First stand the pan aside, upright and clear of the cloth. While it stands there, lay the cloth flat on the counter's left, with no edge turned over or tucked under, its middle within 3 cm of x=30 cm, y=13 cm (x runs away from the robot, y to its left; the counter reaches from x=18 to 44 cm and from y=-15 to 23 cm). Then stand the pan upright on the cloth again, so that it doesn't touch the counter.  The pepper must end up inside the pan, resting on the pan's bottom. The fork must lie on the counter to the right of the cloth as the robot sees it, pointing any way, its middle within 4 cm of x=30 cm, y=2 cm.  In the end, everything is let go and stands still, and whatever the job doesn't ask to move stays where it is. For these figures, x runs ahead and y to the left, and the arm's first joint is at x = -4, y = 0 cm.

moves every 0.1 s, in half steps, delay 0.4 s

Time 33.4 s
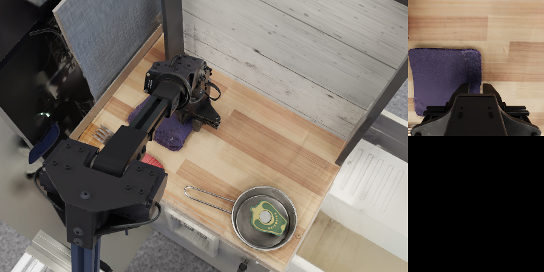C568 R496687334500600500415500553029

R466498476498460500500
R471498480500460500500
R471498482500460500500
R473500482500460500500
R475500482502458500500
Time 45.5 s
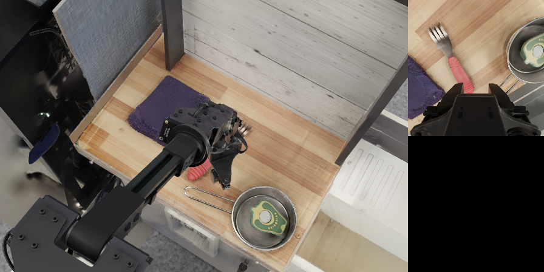C568 R504678310499600500470500595037

R505494486502522500500
R505498488504522498500
R503500488504530498500
R503498488502526500500
R501502492502522500500
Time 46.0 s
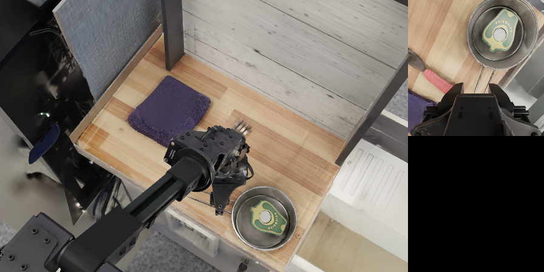C568 R506678302498600498503502600037

R502506496502524500500
R500510496502524500500
R502508496502518500500
R500502498500508500500
hold
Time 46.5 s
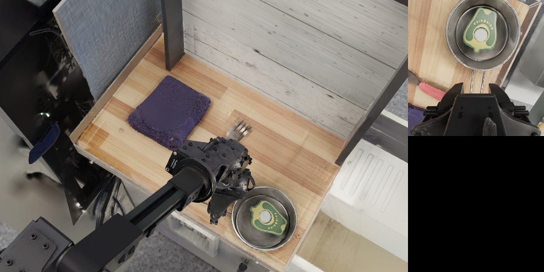C568 R506680299499600499525502597037

hold
hold
R500508502
R500516502
R498520500
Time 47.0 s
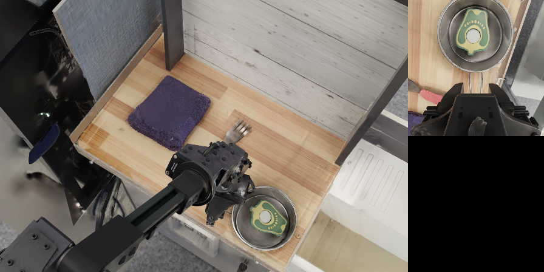C568 R506681299500600500535501594037

R496520498
R498518500
R498518500
R498518500
R496514500
R496508500
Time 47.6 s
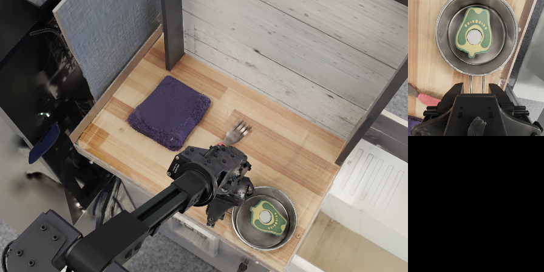C568 R507684299500600500535500594037

R498504500
hold
hold
R498500500500500500471
R498500500500500500471
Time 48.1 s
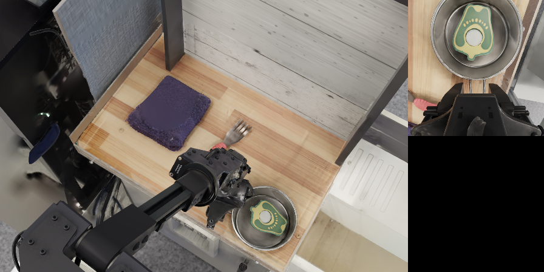C568 R507687299500600500535500594037

R500500500500500500484
R500500500500500500489
R500500500500500500489
R500500500500500500489
R485468517500488500490
R472436532500478500490
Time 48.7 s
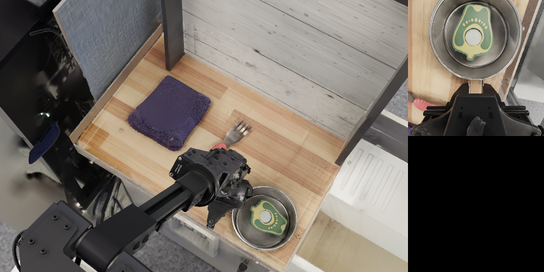C568 R507687299500600500536500593020

R478452526502482500490
R495472520506492496490
R498490504
R500492504
R500490504
R500492504
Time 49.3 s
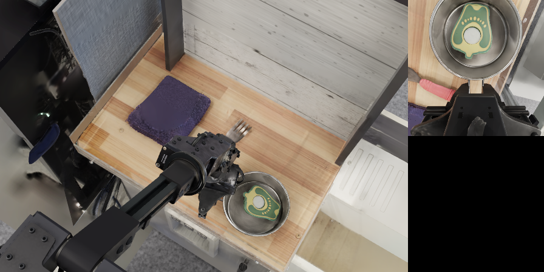C568 R503681302499600498528502596020

R500494502
R500494502
R500496502
hold
hold
hold
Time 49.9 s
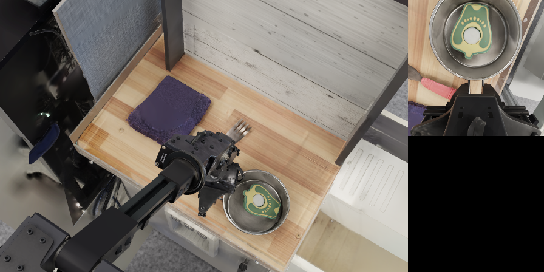C568 R503681302499600499528502596020

R477500520500488500490
R454500537500476500490
R443500548500468500490
R441504550498466502490
R455504539500474502490
R454508535498474500490
R449508542496470500490
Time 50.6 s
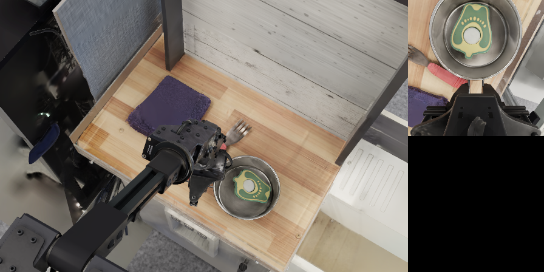C568 R498679307500600500518500598020

R456508535496474502490
R456510533496474502490
R453510539498470500490
R462510531498476500490
R465514522496478500490
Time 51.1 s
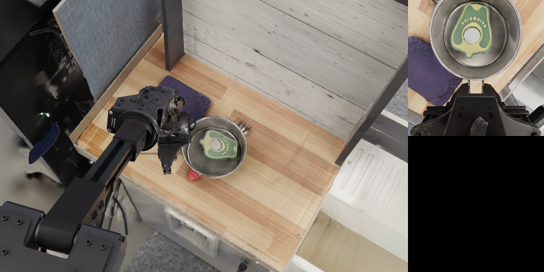C568 R486678319500600501494499600020

R470514524498478500490
R472514524498478500490
R477512516496482500490
R485516511496488500490
R490522507498490500490
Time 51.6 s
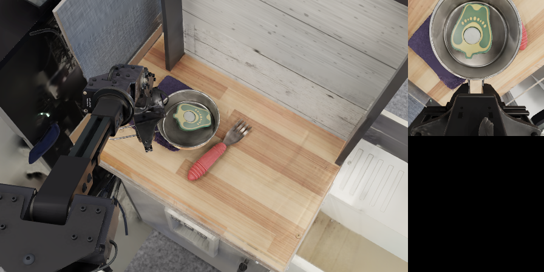C568 R477679327500600501474499597020

R492522507498490500490
R494520504498492500490
R495520508500492500490
R495520508500492500490
R495518508500492500490
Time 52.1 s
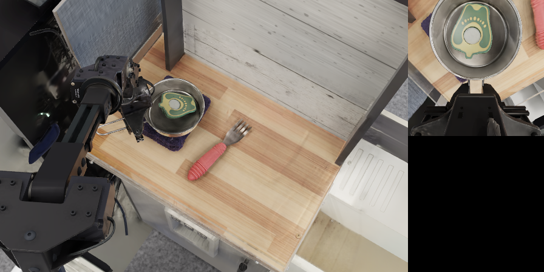C568 R473681330500600500463500593020

R496512506
R498510502
R500508502
R500508502
R500508502
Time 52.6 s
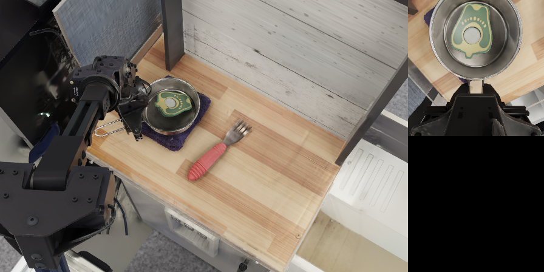C568 R472684331500600499458501591020

R500508502
R500506500
R500504500
R500504500
hold
R500502500500500500515
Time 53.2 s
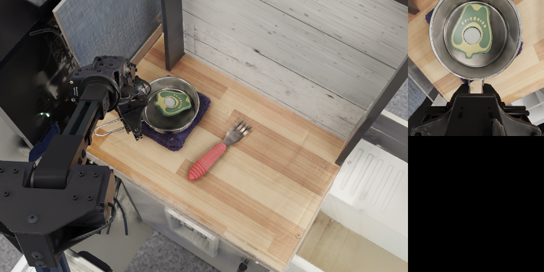C568 R472684332500600500458500591020

R500502498498500500515
R500500498498500500511
hold
hold
hold
R508460497500500500522
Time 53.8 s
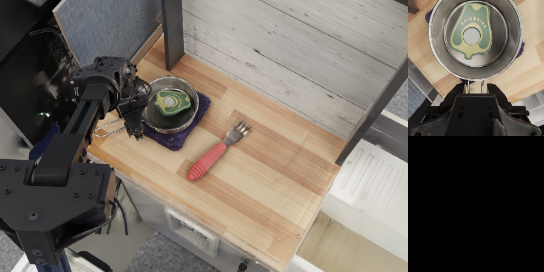C568 R472685332500600499457500590033

R514420495500500500522
R527410484504502500512
R536414475506502500500
R531452478
R515482491
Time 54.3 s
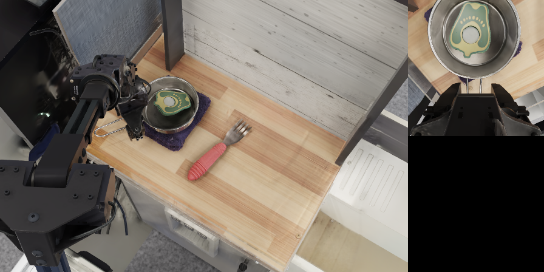C568 R471680331499600496455503589054

R504498496
R504498494
R504498496
R504498496
R504498494
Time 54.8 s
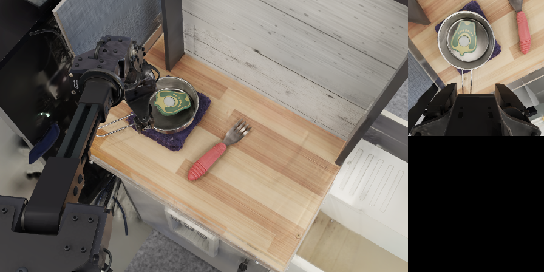C568 R476668329500600501456499590056

R502498496
hold
hold
hold
hold
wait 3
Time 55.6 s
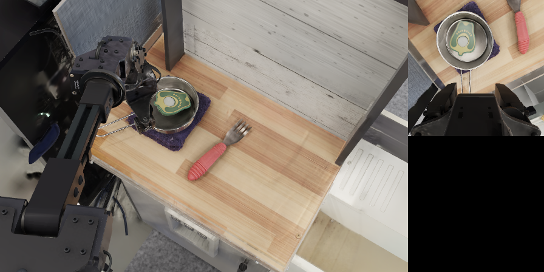C568 R476668329500600500456500590056

hold
hold
hold
hold
hold
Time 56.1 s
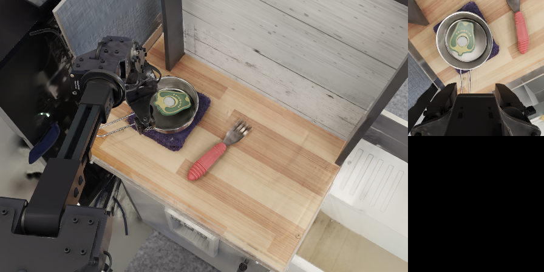C568 R476668329500600500456500590056

hold
hold
hold
hold
hold
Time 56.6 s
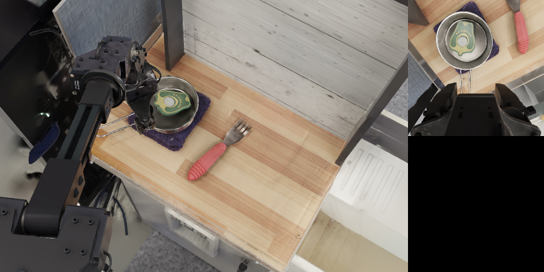C568 R476668329500600500456500590056

done
